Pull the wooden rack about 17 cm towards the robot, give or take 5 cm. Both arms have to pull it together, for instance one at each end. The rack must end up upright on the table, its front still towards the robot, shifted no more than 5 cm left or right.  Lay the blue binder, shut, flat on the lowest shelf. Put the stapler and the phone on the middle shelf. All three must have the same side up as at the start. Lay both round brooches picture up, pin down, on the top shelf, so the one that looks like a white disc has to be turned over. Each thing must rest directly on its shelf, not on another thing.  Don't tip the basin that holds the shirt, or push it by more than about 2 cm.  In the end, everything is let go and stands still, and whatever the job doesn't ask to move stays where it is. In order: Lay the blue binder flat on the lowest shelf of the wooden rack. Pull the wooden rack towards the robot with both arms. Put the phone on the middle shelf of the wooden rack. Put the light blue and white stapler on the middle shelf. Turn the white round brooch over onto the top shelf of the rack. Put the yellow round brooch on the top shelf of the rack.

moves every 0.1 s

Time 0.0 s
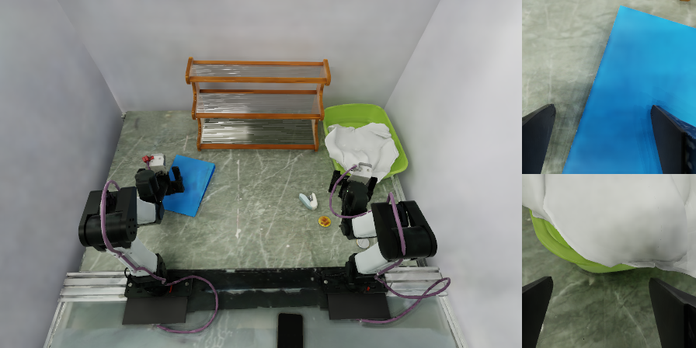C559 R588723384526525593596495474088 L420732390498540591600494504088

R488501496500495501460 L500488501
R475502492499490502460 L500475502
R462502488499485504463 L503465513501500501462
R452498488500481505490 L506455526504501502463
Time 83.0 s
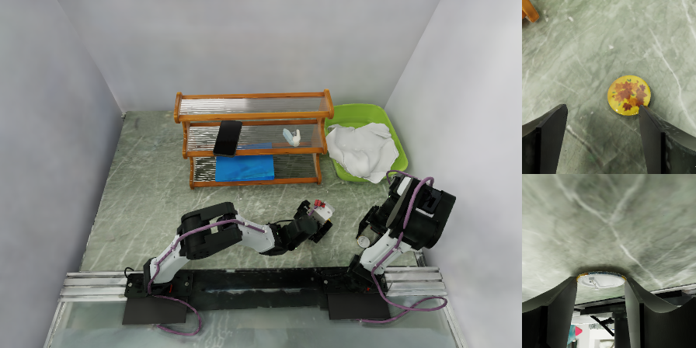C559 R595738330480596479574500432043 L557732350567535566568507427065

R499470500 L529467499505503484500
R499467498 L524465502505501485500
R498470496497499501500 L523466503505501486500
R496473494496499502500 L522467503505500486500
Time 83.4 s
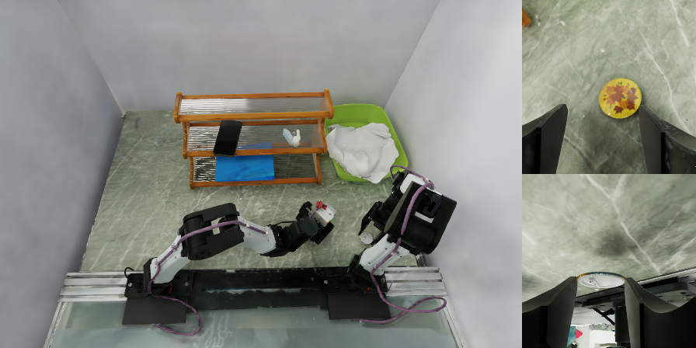C559 R596733331482596480574500432043 L558731349568533565567506426065

R495476494496499502500 L522468503504500487500
R496477494497499502500 L519470503504500487500
R496476496497499501500 L513479501503500490500
R497476496 L506489500502500494500
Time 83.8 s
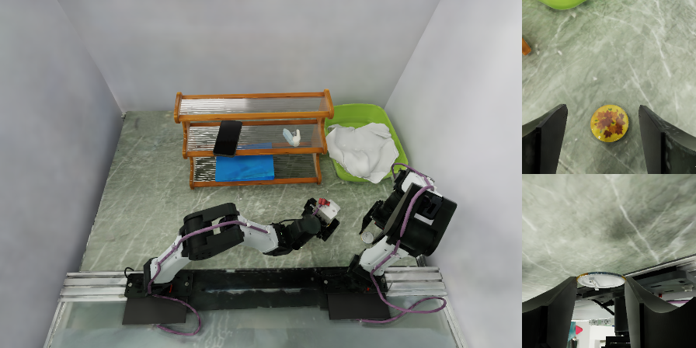C559 R596730331481596479574500432043 L563724350571525566567502426065

R497477497 L503496500501500497500
R497480495
R497483495
R497485495
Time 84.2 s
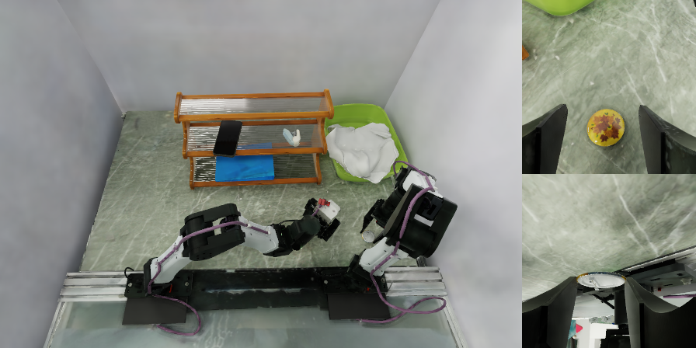C559 R596728331481596479574500432043 L564723350572522565567501426065

R497486496
R497487497
R498487497
R498489497
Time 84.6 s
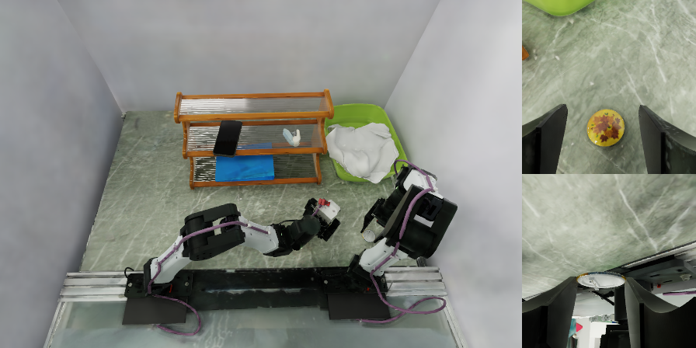C559 R596726331481596479574500432043 L564723350572522565567501426065

R497492496
R497496496
R498498497
hold
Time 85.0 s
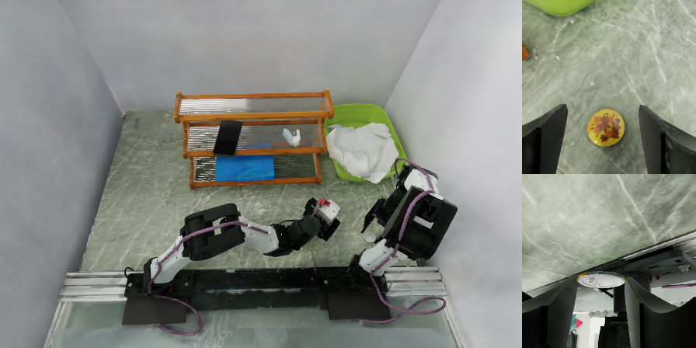C559 R595724330480595477574499432043 L564723350572522566567501426065

hold
R500501502
R500501502
R500501502
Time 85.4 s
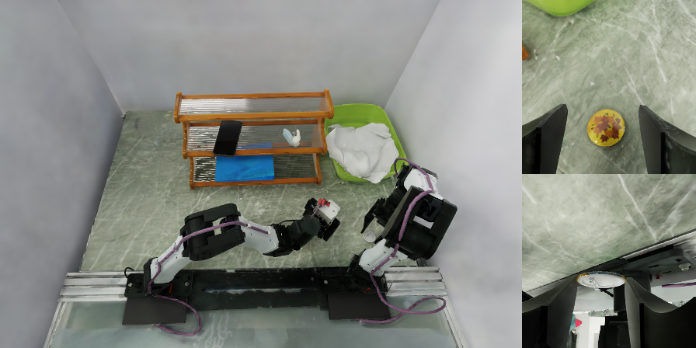C559 R595724330480595477574499433043 L564723350572522566567501426065

hold
hold
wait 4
R501496509505499498500 L501509500
R500491516509498496500 L502518499
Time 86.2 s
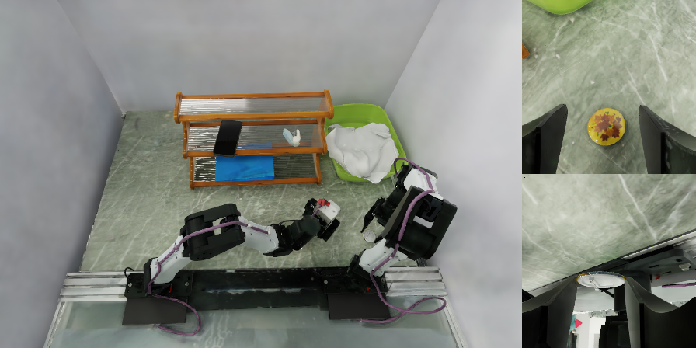C559 R595724330481595477574499433043 L564724350572523566567501426065

R500483528515496492500 L502526499
R500476536520495489500 L503530499
R500480529516496491500 L503517499
R500479530516497491500 L504509499501500496500
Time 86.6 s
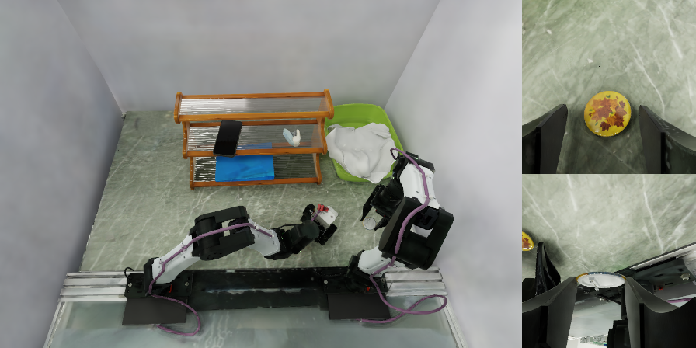C559 R595717339491599492578502438043 L563735350571527566567503426065

R499479531517497491500 L505504499501500495500
R499483526514497493500 L505501499501500495500
R498477530518496491500 L504506498501500496500
R498474532519496491500 L503510498
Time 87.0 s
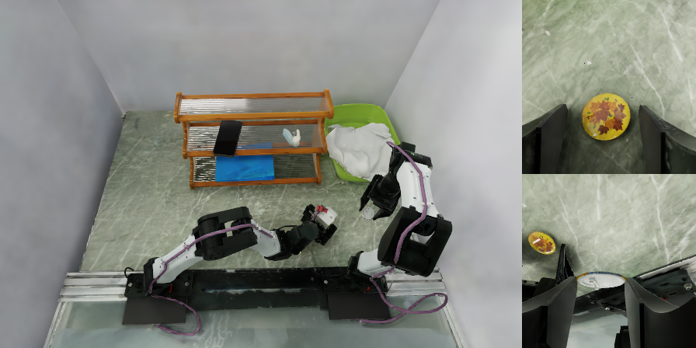C559 R593712346498600505582505442043 L564735350571524566568501427065

R498478527516497492500 L502511497
R497474530519496492500 L501510497
R497471531520496491500 L499510496
R498474528518496492500 L498510496
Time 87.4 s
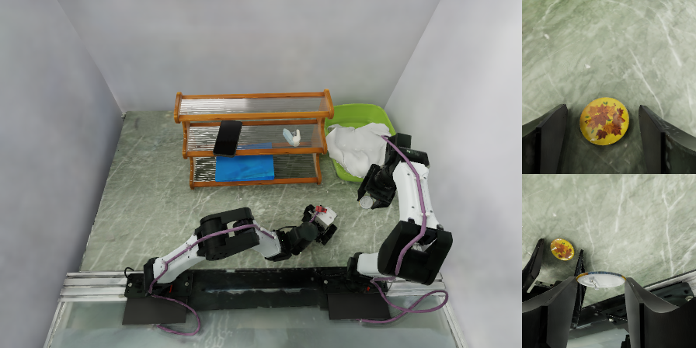C559 R590705353503598520585507448043 L565735351571521567568500427065

R496469531520496492500 L498510496
R495466532521496492500 L498510496
R495470529519496493500 L498510496
R493465531521496493500 L498510496499501503495
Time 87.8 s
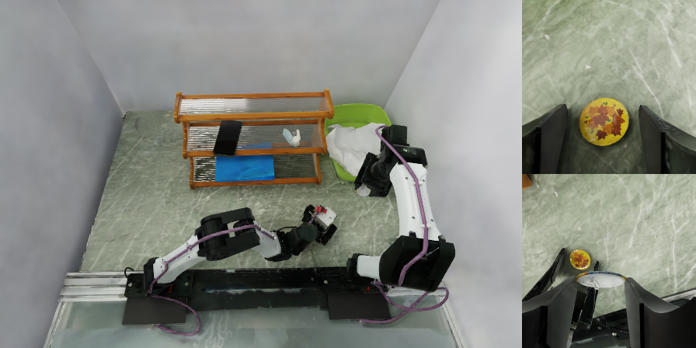C559 R587696359507593535589510455043 L565735351571520567568500427065

R493462531523496493500 L498510496499501503495
R494465529521496493500 L498510496499502503495
R492461530523496493500 L498509497499501503495
R491458530524496493500 L497509497498501503495
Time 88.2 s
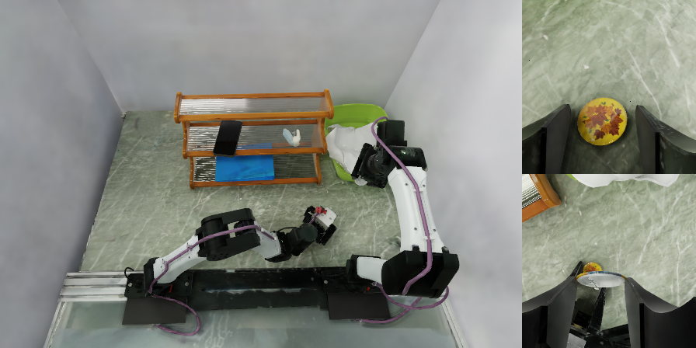C559 R583688364509587549592511463043 L565735350572520567568500427058

R492461529522496494500 L497509498498501503495
R491456530524496495500 L497509499498501503495
R490453530525496495500 L497509499499501503495
R490455528524496495500 L497509499499501503495
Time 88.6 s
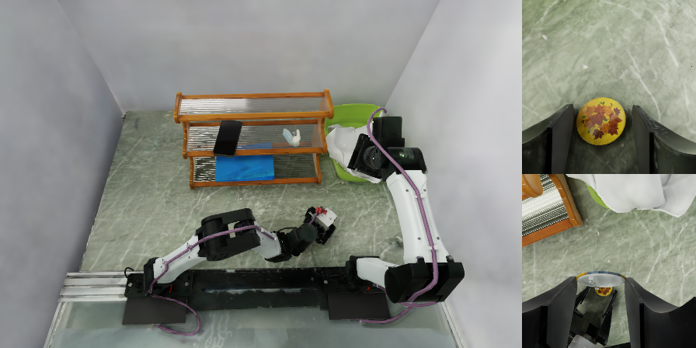C559 R579679369509577563595513471043 L565735350572520567568500427053

R488451528525496495500 L497509499499500503495
R488448528526496495500 L497508499499500503495
R488450527525497495500 L496508499499500503495
R487448527526497496500 L497508499499500503495
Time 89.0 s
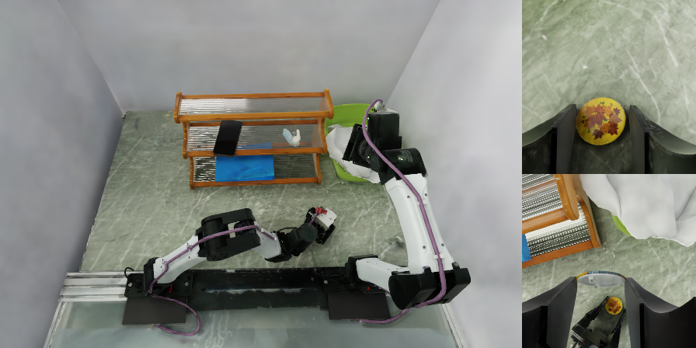C559 R573669374507565575597514478043 L565735350572520567568500427047

R486445526527497495500 L496508499499500503495
R487446525526497496500 L497508499499500503495
R485443526527496495500 L497507499499500502495
R485441526528497496500 L497506499499500502495
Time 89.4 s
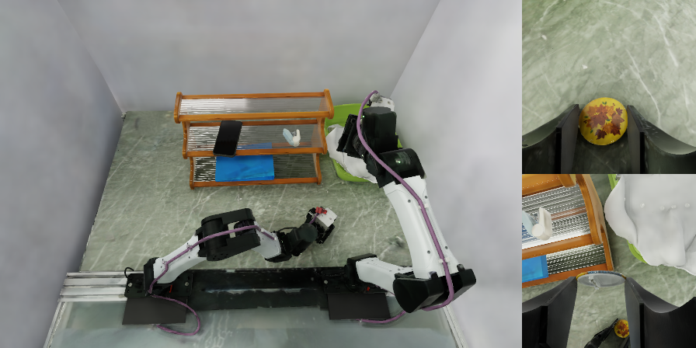C559 R568659379505552585598514486043 L565735350572520567568500427043

R485443525527497496500 L497506499499500502495
R482442526528497496500 L497506499499500502495
R480442527528497496500 L497506499499500502509
R479444527528498496500 L497506499
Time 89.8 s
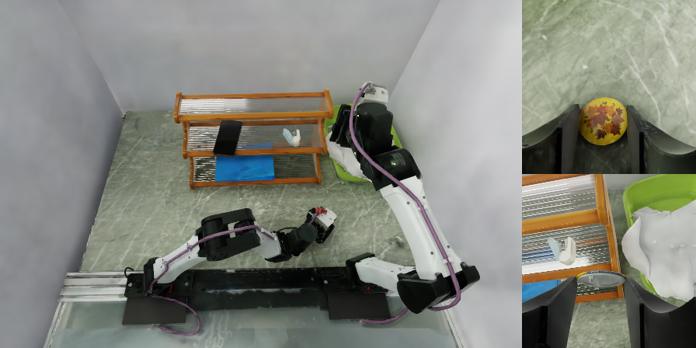C559 R561648383501535594599512495043 L565735350572520567568500427042

R475448530527498496500 L497506499
R472454534526498496500 L497506499
R469458536526497496500 L497506499
R466467536524496497500 L497500499
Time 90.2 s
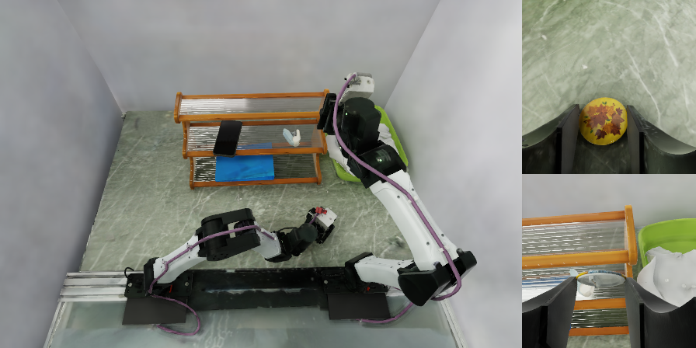C559 R551640390496518598600508502043 L565735350572520567568500427042

R465475535523495497500 L497493499
R463484535522494497500 L497487499
R473491528517496497500 L497487499
R472497527516494498500 L498479500
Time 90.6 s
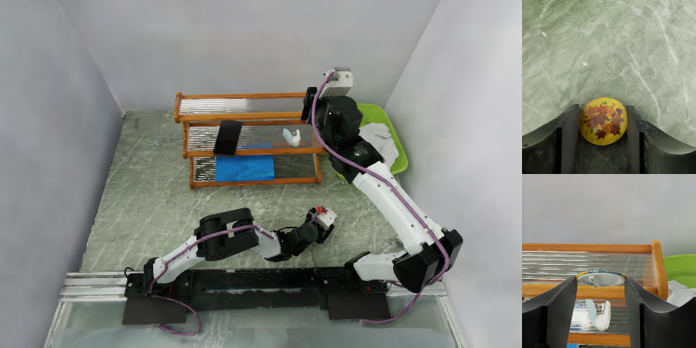C559 R541638399491505599600504509043 L565735350572522566568500427042

R470500525515491498500 L499471501
R464504526516488498500 L500463501
R469503521513489498500 L501464502
R474504527511491499500 L502457503503500496500
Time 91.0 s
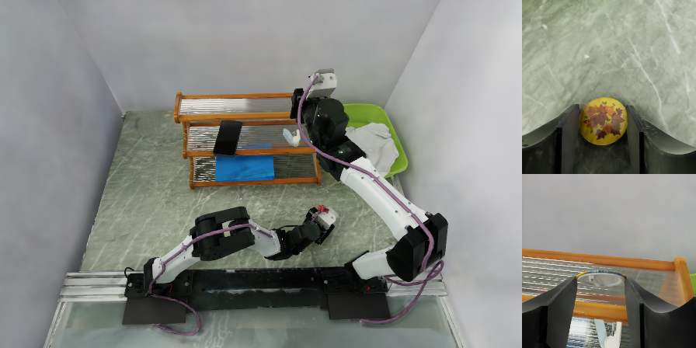C559 R533643406483499599599500517043 L563735349570529565567503426042

R479500533510494500500 L504449504503499494500
R484497533510496501500 L505446504504499492500
R487497539509497501500 L507446506504499491500
R491490539509498502500 L510446506505499488500
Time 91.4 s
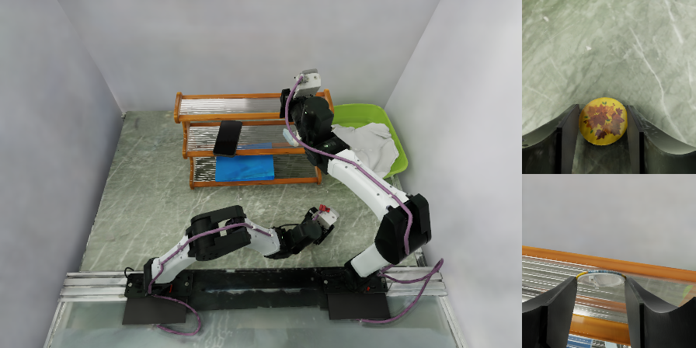C559 R526650414478500598598499522043 L561735348569534564566505425042

R496481537510499503500 L511446507505499487500
R498485531510500503500 L512446508506498486500
R499491524509499502500 L512446508506498486500
R500494520509499502500 L512446508506498485500
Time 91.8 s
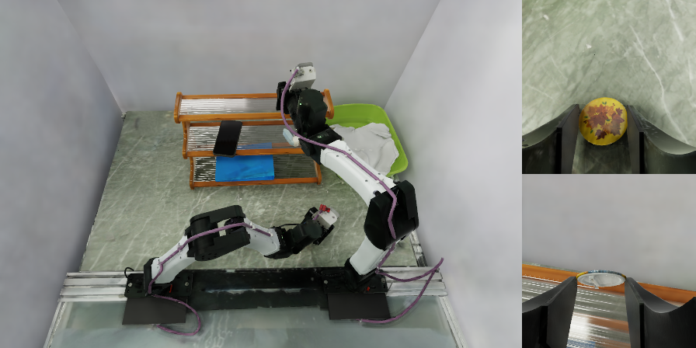C559 R524651422478499598598499522043 L561735348569535564566506425042

R501494519509499502500 L513447507506499485500
R502492515509500502500 L513450507506499485500
R503490512509500502500 L512458507505499487500
R503490510509500502500 L510470506504499489500
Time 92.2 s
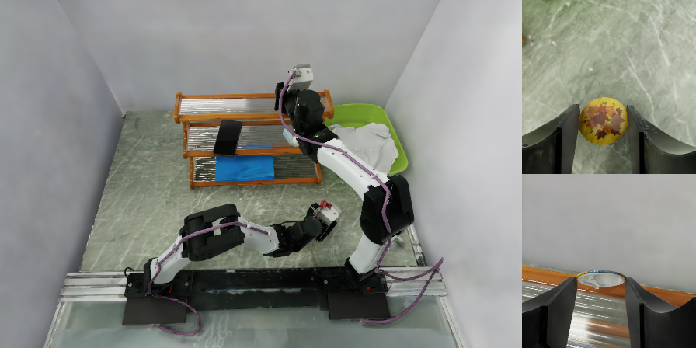C559 R523654425478498597597499522043 L563726348571528564566503425042

R504492509508500502500 L507482505502498493500
R504497509507500501500 L505490504501499495500
R505500509506500501500 L504493503501499496500
R505501508506500501500 L503495502
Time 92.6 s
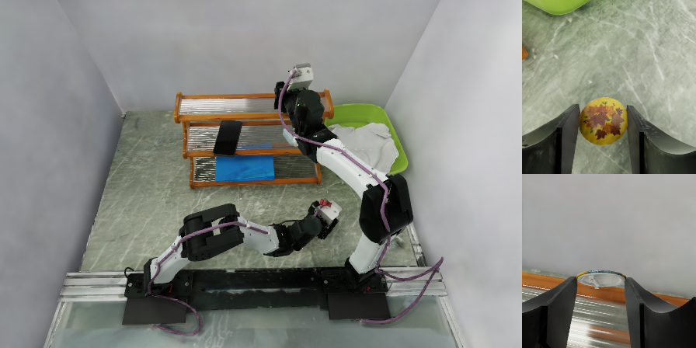C559 R523653426478495597597500523043 L564722349572523565567501426042

R505501507505500500500 L502499500
R505502507505500500500 L501502500
R505502506504500500500 L500504500
R505502506504500500500 L500505500
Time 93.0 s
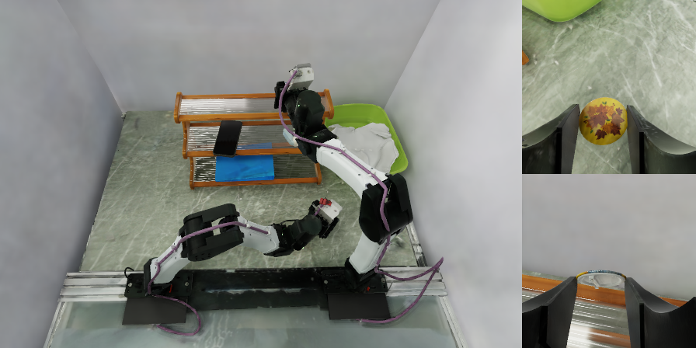C559 R523653427477494597597500523043 L565721349572521566567500426042

R505502506504501500500 L500505499
R503499504504500500500 L499506499
R501495501503500500500 L499506499
R500493499 L499506500
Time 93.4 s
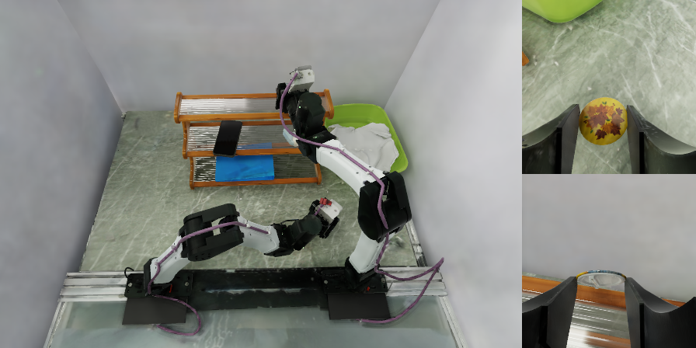C559 R524655428478492597597499522043 L565721349572521566567500426042

R500494499 L499506500
R500496499 L499506500
R500497499 L499506499
R500497499 L499506499
R500497499 L499506499
R500497499 L499506500
R500498499 L499505500
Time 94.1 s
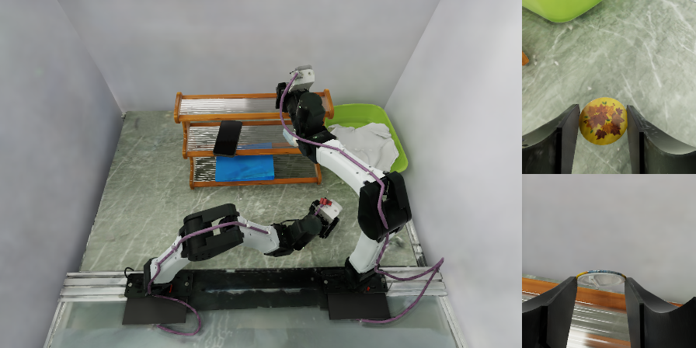C559 R524654428478491597597499522043 L565721349572522566567500426042

R500498499 L499505500
R500498499 L499504499
R500498499 L500502500
R500498499
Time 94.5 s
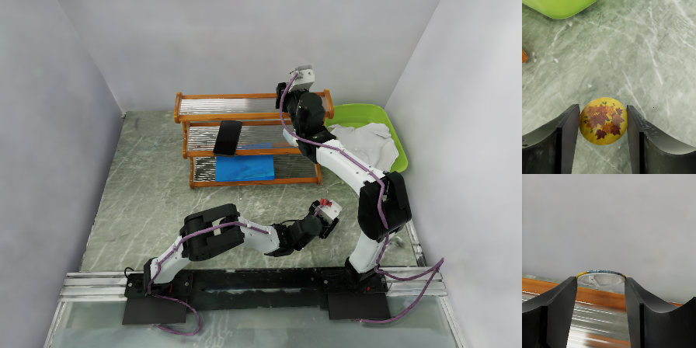C559 R524654428478491597597499522043 L565722349572523566567501426042

R501498500
R501498500
R501497500
R500497499
R500496499
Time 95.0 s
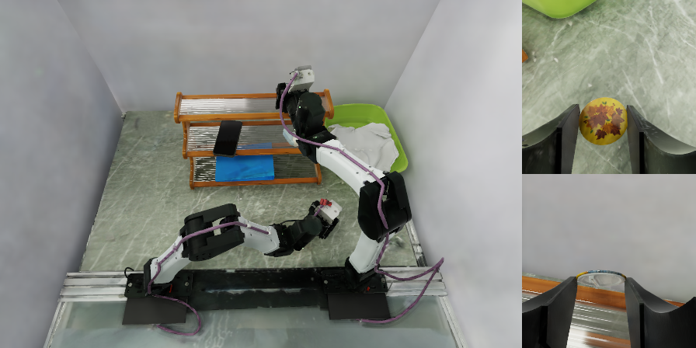C559 R524655428478492597597499522043 L565722349572523566567501426042

R500496500
R501496500
R501496500 L489491497501498501500
R500497499 L477483494502496502500
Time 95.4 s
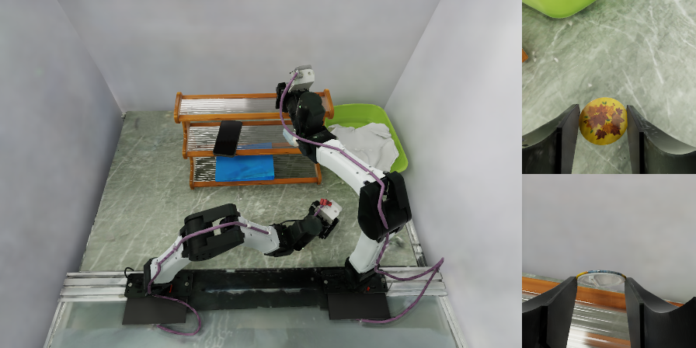C559 R524654428478492597597499522043 L564722349572523566567501426042

R500497499 L465476493503493503500
R500497499 L456465493503492502500
R500497500 L457454493505491500500
R500498499 L467460495504493499500
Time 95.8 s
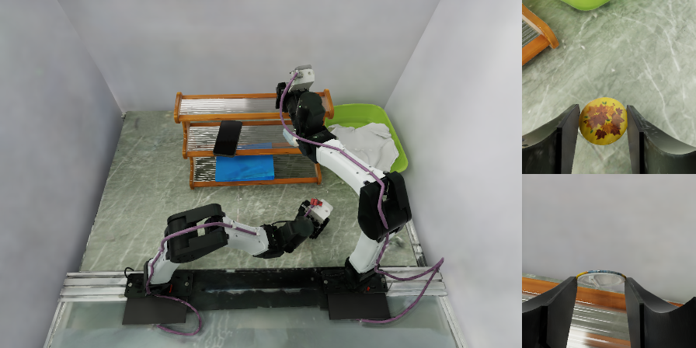C559 R524654428478492597597499522043 L554715348566524571572504431042

L465468499504493501500
L460476502503493504500
L452479504502492506500
L460479504502494505500
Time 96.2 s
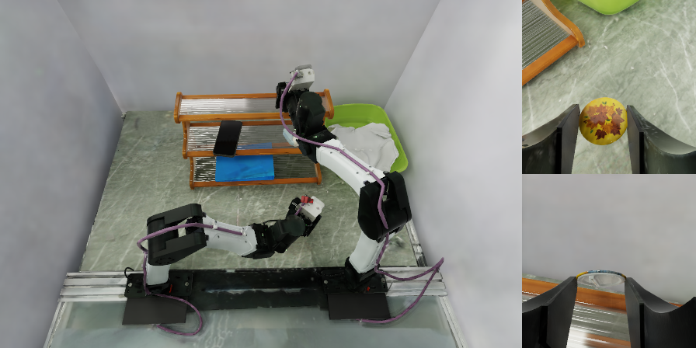C559 R524654428478491597597499522043 L545708348562523575576507435043

L461475509502493503500
L459478513502493504500
L451481517501492506500
L459484514501493505500
